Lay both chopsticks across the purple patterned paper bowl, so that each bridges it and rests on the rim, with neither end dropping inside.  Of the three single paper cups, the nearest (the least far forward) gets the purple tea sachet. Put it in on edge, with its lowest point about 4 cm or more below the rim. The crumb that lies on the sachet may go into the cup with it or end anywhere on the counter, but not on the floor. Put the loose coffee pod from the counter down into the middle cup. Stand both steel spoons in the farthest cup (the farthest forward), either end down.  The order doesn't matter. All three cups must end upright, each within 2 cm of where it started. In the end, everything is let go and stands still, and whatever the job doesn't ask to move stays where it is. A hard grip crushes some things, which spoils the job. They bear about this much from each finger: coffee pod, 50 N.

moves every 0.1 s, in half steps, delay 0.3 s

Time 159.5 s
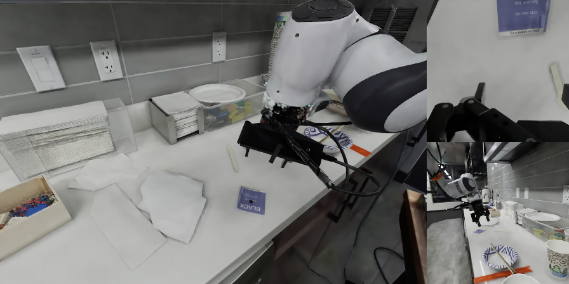C533 R530585355501595532405490531088e626456314

R483522453508496488500
R489520461505498489500
R492520464504498493500
R495518467504498493500
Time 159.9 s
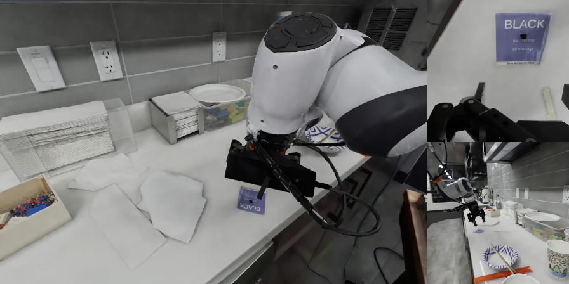C533 R525588346506593537404496526088e619459313

R499516468504498493500
R501516469504500495500
R500514471504500495500
R500514471504500495500
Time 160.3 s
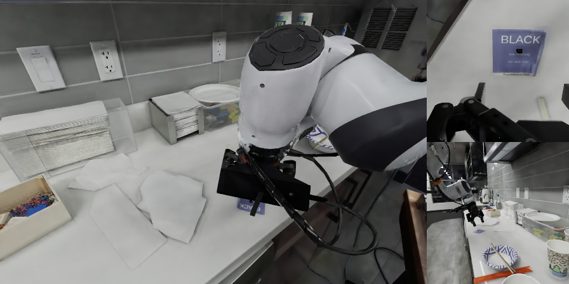C533 R523590343508592539403498525088e615460313

R502512473
R504512478
R507510483
R508508486
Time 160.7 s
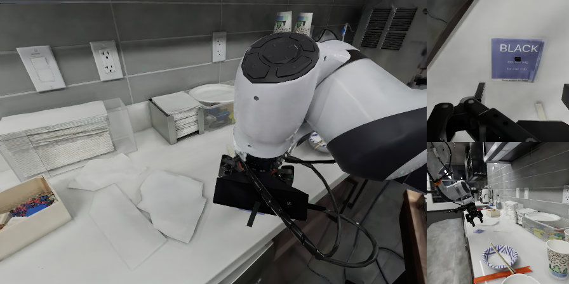C533 R522590341509591541403499524088e614461312

R510508486
R510508486
R508506486
R507506492
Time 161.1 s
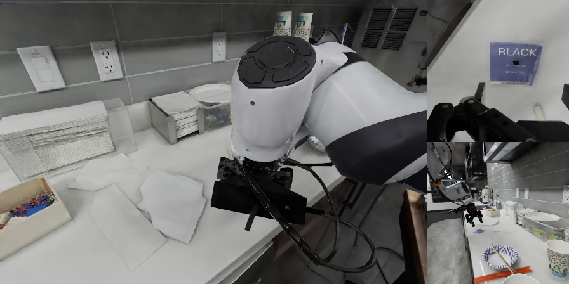C533 R522591340510591541403500524088e613461312

R507502498
R506502502
R505500504
R504500501
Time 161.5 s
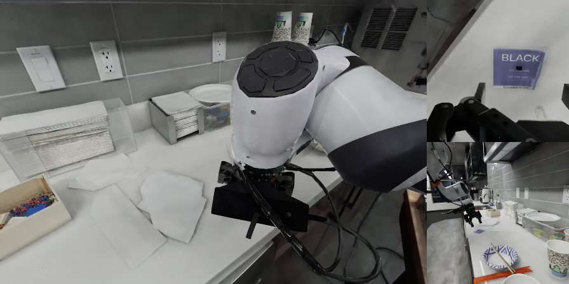C533 R522592338511590541403500524088e612461312

R504500499
R503500497
R503500497
hold
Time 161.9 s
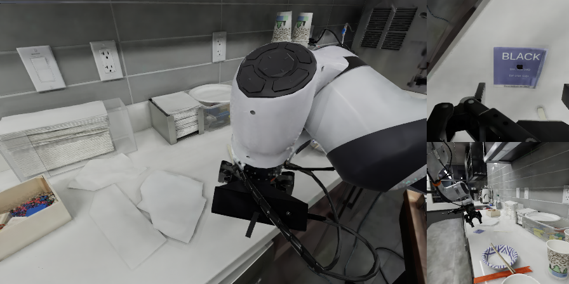C533 R523592339511590541403500525088e612461312

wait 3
R501514496500502500500
R504528495500504500500
R504536495500506500500
R499542496
R494540498
